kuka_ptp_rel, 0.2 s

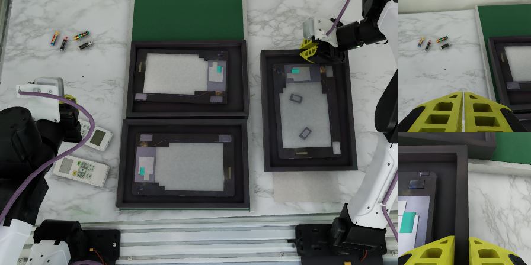R joints -8 129 105 -67 -47 -103, 449 -253 84, 11 72 -69, 99 -1 14, 11. L joints -3 42 34 -21 0 1, 285 278 204, 87 -8 -48, -10 -100 -1, 0. Camera -1 -2 856, 30 2 -95, -2 -100 -3

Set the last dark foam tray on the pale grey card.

R: PTP_REL {A1 0.01, A2 -0.07, A3 0.04, A4 0.14, A5 0.10, A6 0.13}
R: GRIP(0.0)
